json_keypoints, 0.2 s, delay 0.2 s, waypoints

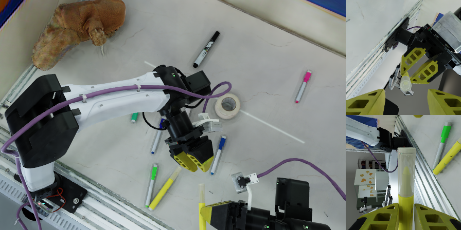R 144 -84 133, -30 91 -29, 22 -23 -95, 14. L 223 -26 142, -54 -79 -30, 19 -46 87, 41. Camera 148 2 758, 24 13 -96, 48 -88 0
{"right": {"points": [180.5, -193.0, 167.3, 140.7, -80.0, 148.8, 148.1, -87.8, 116.6]}, "left": {"points": [287.0, 68.4, 177.7, 228.4, -40.2, 168.3, 217.1, -12.6, 115.6]}}

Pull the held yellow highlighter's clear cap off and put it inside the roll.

{"right": {"points": [179.9, -193.5, 166.7, 142.4, -81.9, 141.9, 146.7, -86.4, 122.9]}, "left": {"points": [287.2, 68.2, 178.2, 228.7, -40.8, 169.6, 217.1, -12.1, 114.8]}}
